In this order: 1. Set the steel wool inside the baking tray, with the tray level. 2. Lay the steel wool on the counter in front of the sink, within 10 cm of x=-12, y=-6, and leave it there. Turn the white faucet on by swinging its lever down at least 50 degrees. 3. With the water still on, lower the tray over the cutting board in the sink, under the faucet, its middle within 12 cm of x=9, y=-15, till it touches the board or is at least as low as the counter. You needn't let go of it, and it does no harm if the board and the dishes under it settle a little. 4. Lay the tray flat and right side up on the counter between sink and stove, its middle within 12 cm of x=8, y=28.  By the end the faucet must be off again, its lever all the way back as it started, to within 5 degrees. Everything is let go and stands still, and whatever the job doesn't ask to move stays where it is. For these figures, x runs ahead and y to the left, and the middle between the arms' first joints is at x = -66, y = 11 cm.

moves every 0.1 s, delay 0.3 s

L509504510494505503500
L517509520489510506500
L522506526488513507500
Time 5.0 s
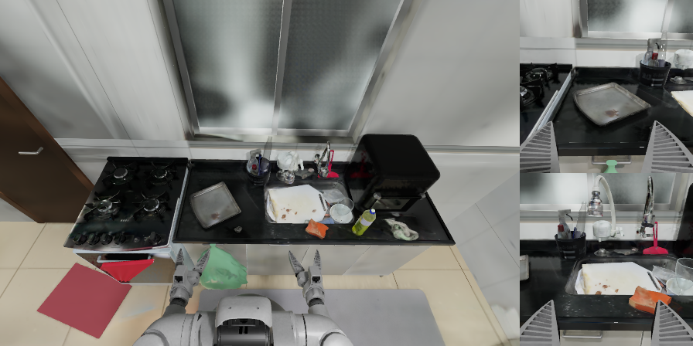C551 R556771357498536593600500502119e539721195 L431770356502535594600497499119e426720194

L523504528488513507500
L526503529488513506500e456581611
L528504530492516506500e438544602
L517499522495511505500e430505577
L504498512494504505500e434485562
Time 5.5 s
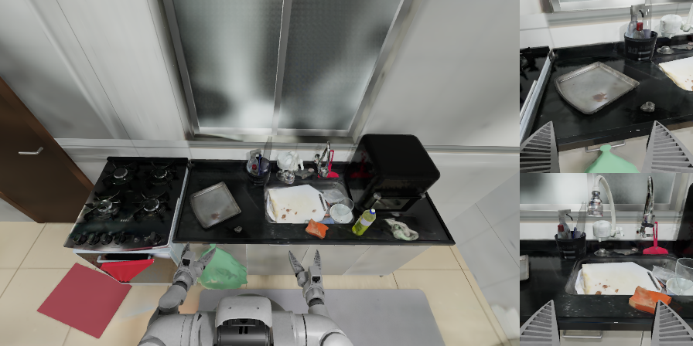C551 R556771357498536593600500502119e539721195 L438777364512554583598505483119e413742213

L510503514489507507500e427473592
L515507520485511509500e419454623
L516508527481515512500e414423645
L514508533478517515500e421396659
L503508538476517518500e439380663
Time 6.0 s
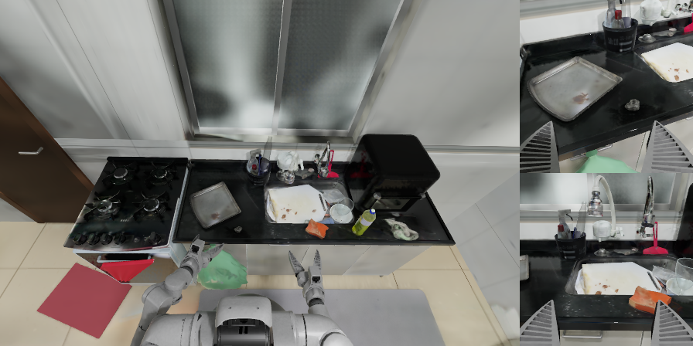C551 R556771357498536593600500502119e539721195 L448778371520561577595505470119e393749243

L486509543475514521500e464381655
L472505549477511523500e490393637
L471501551479510521500e511408622
L476496551480511520500e522402611
L485493548481513518500e532391602
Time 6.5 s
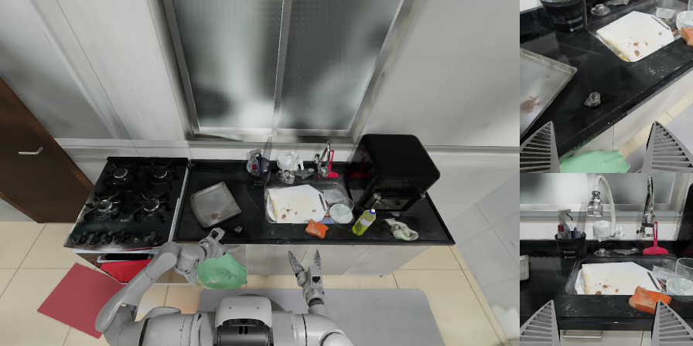C551 R556771357498536593600500502119e539721195 L467785375534575556584503445119e375733283

L491490544481515516500e544381592
L493489543481516516500e558378583
L490491556491516513484e553405563
L491491558498516509484e544429542
L495495550501515506493e534449527
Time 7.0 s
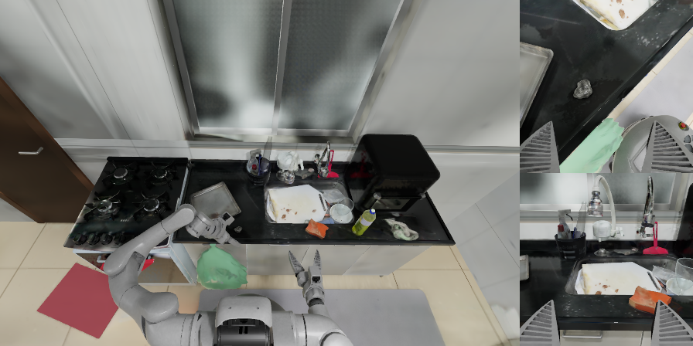C551 R556771357498536593600500502119e539721195 L470793383528593523570497428119e382705321

L498495536502511503500e524464517
L501498527503512499481e512476507
L505500521505512497481
L505504513504510496493
L502503509503506498500
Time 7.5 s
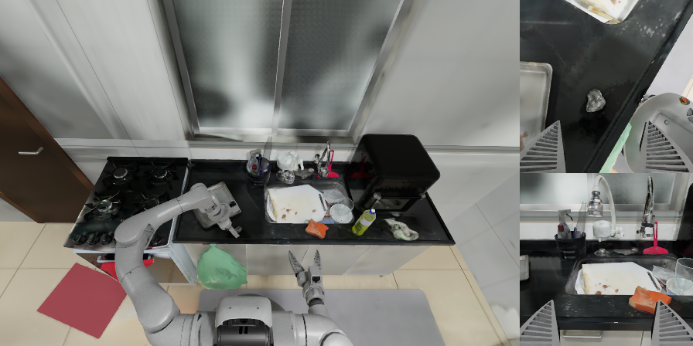C551 R556771357498536593600500502119e539721195 L469795396524596512554497416096e395683337

L500503508503505498482
L499505508503506498482
L499505507503506499492
L499503507503506499500
L499503507503505499500
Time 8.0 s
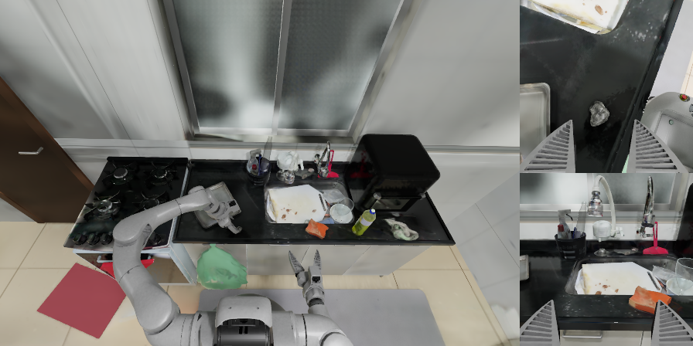C551 R556771357498536593600500502119e539721195 L472798400531594511542497409073e395681337

L498504507503505499500
L498503506502504499500
L497502505
L497501505
L497501504
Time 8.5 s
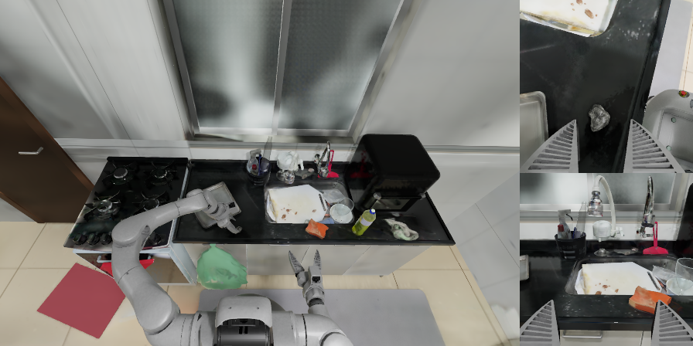C551 R556771357498536593600500502119e539721195 L473800401535593510532498405063e394682336

L497501504
L497501504
L498501502
hold
hold
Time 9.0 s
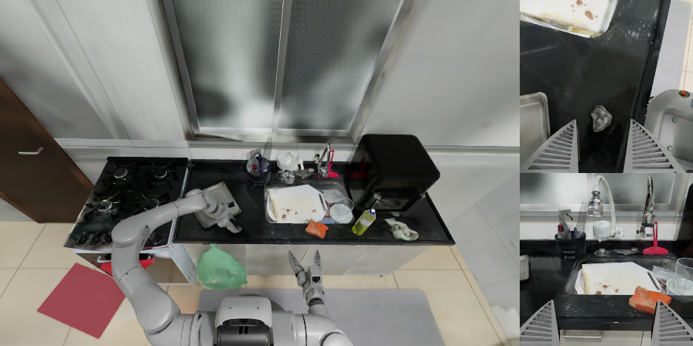C551 R556771357498536593600500502119e539721195 L472800402536593511531499405063e394682336

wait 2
L504511501
L507521503
L510526503
L511526502
L509521501
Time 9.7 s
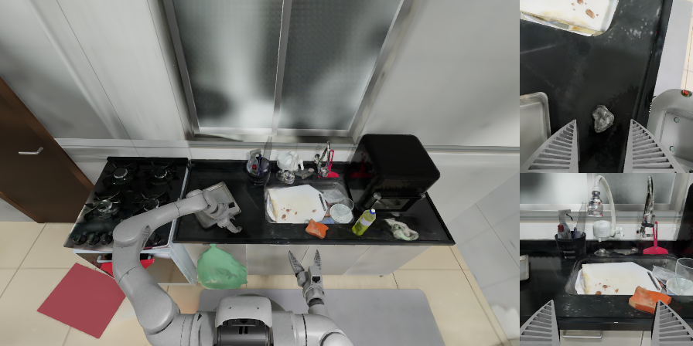C551 R556771357498536593600500502119e539721195 L472802402536593511531499405063e395683337

L506516501
L504510502500500500493
L503507501500500500493
L502503501501500500485
L501501501501500500485
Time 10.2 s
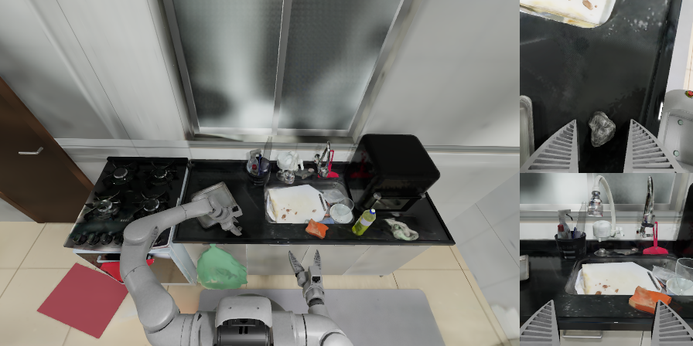C551 R556771357498536593600500502119e539721195 L476813403536593511531499405063e399689340

L501500500500501500485
L500499501500500500485
L500499501500500500485
L500499501500500500485
L501499501500500500485
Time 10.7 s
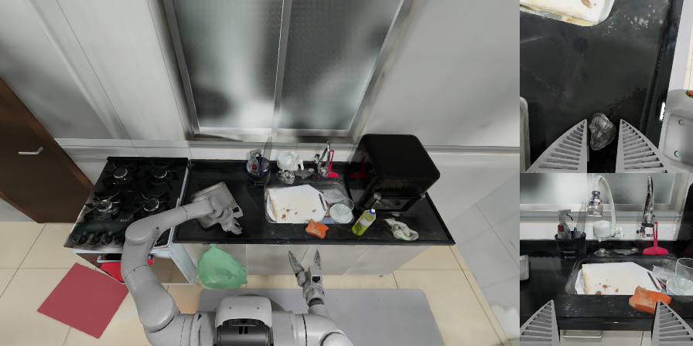C551 R556771357498536593600500502119e539721195 L477815403536593511531499405034e400691340

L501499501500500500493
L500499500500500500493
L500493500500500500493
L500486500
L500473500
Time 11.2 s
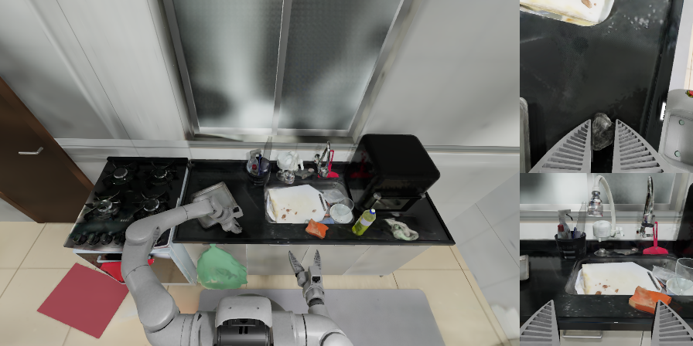C551 R556771357498536593600500502119e539721195 L477815404535593511531499405027e400690340

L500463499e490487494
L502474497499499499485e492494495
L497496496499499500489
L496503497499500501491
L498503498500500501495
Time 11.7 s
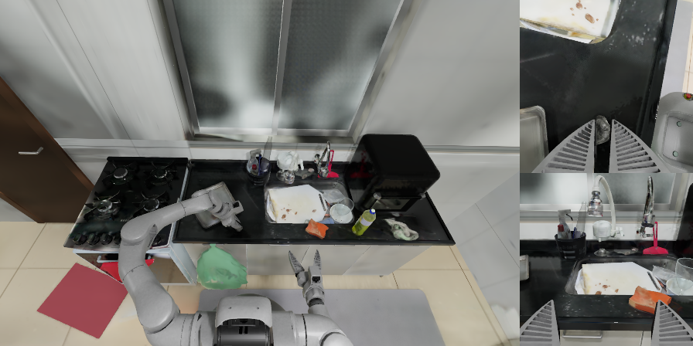C551 R556771357498536593600500502119e539721195 L478803405536593511530500405015e398686339

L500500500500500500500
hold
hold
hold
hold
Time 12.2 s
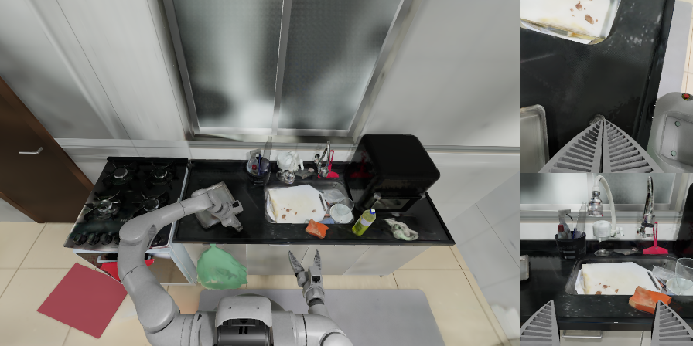C551 R556771357498536593600500502119e539721195 L477803404536593511531499405000e397686338

L492496498500500500540
L485491496500500500540
L489492498501500500540
L496496500501500500531
L500499501500500500520
L500499501500500500508
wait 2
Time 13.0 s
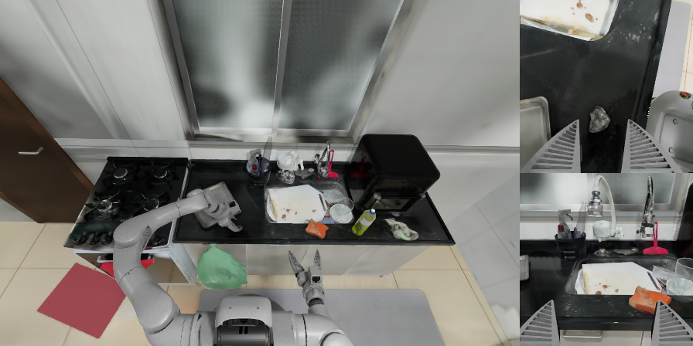C551 R556771357498536593600500502119e539721195 L474800403536593511531499405059e394685337

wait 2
L502512503500506501500
L503522506501511501500
L505516506501509500500
L506514502499504499500
L506516501
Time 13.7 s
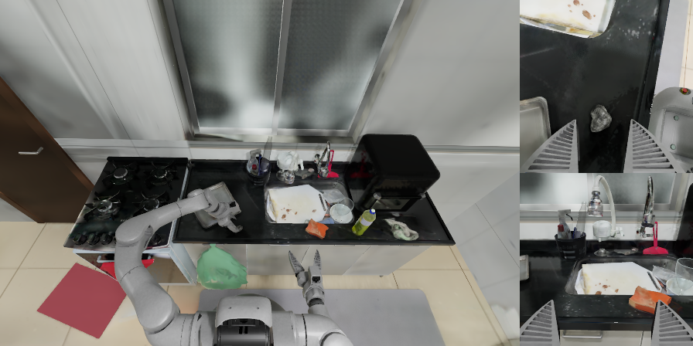C551 R556771357498536593600500502119e539721195 L473802403536593510528499404063e395685337

L505517500500501500500
L504514500
L502509500
L502508500
L502508500
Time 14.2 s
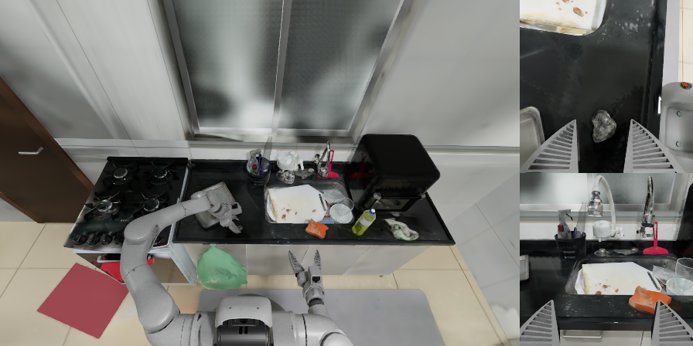C551 R556771357498536593600500502119e539721195 L476810405537593507519500402063e400689340

L502508500
L502508500
L501507500
L501507500500500500493
L501507501500500500493
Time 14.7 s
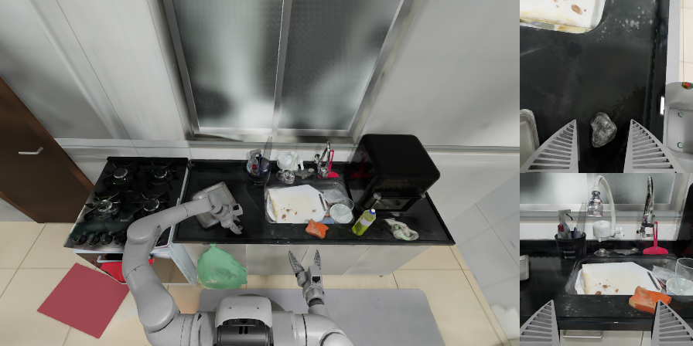C551 R556771357498536593600500502119e539721195 L477812405537593507519500402063e401690341

L501505500500500500485
L500503499500500500485
L500502500500500500485
L500502499499500500485
L500502499499500500485
